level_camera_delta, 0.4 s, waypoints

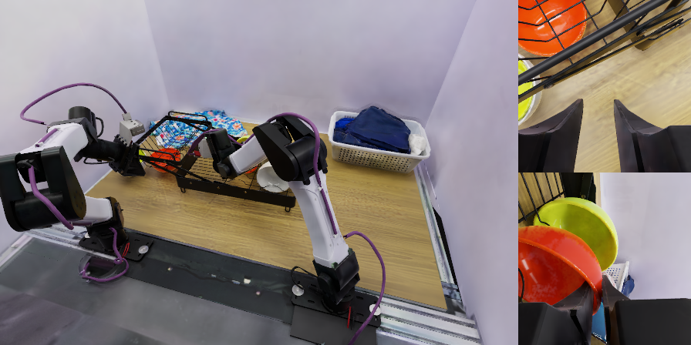R -48 542 779, 11 31 95, 10 -95 30, 9. L -375 538 657, 54 64 55, 72 0 -70, 34. Camera 652, 0 65 76, 100 0 0

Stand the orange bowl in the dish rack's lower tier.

R500500500500500500521 L500500500
